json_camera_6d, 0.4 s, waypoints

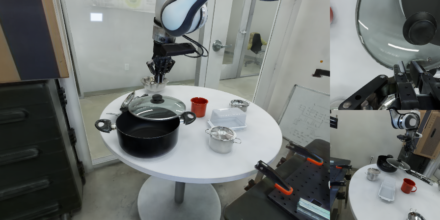R -25 -130 761, -12 81 58, -82 24 -52, 11. Camera 446, 2 -89 -45
{"arm": {"position": [-0.025, -0.130, 0.761], "rotation": [0.559, 0.535, -0.634, -0.820, 0.244, -0.517], "gripper": 0.011}}

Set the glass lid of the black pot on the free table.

{"arm": {"position": [-0.020, -0.124, 0.761], "rotation": [0.556, 0.528, -0.642, -0.823, 0.245, -0.512], "gripper": 0.071}}
